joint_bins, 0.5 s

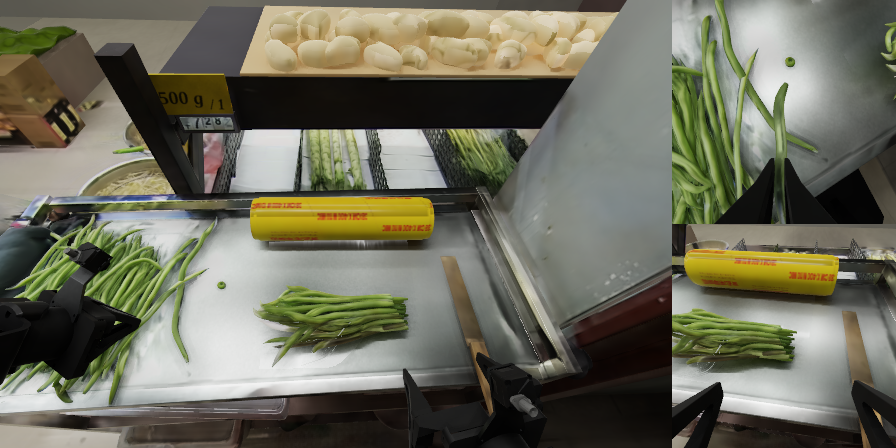R joints -4 21 -17 -113 -31 15 61, 438 -329 128, 87 14 -48, 16 -99 0, 99. L joints 51 -30 -56 95 57 24 -72, 520 102 102, 40 -30 -86, -47 -88 9, 8. Camera 367 -176 523, 61 -5 -79, -4 -100 3

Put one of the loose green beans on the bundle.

128 128 128 128 128 128 128 255 138 151 118 110 133 120 130 6
